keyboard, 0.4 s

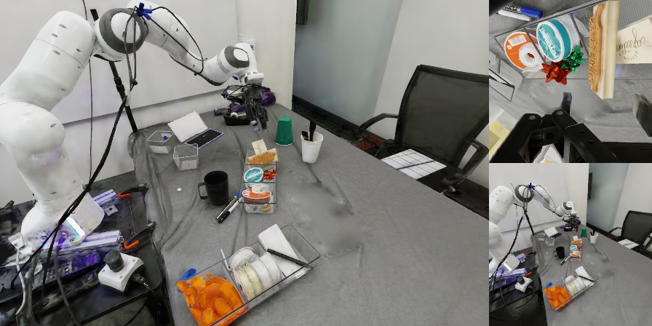R 39 458 888, 17 77 -61, 51 46 72, 62. Camera 626, -3 57 82, 100 6 0

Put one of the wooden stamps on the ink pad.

> d6 f34 s18 k1 q1 j1 x5
